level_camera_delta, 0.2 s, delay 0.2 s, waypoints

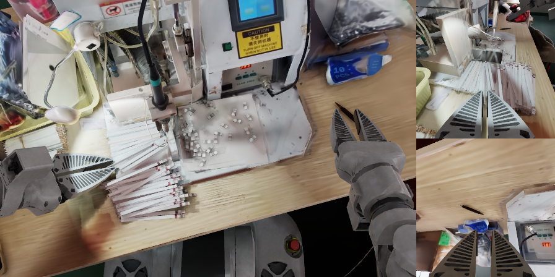R 259 738 305, 1 55 84, -100 0 2, 30. L -193 788 222, 67 64 37, 48 0 -88, 9. Camera 798, 0 94 33, 100 0 0

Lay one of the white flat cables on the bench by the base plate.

R500500500500500500502 L499500501500501501491
